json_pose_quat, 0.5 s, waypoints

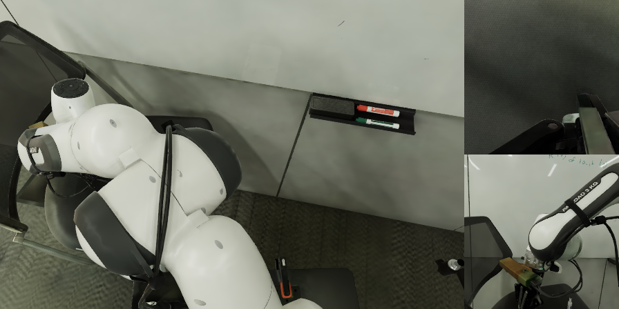R 458 482 68, -11 25 -96, 91 42 0, 0. Camera 38 60 992, 46 0 -89, 1 -100 1
{"arm": {"position": [0.458, 0.482, 0.068], "rotation": [0.116, -0.533, -0.835, -0.076], "gripper": 0.000}}

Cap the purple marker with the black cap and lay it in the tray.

{"arm": {"position": [0.461, 0.512, 0.019], "rotation": [0.110, -0.531, -0.838, -0.068], "gripper": 0.001}}
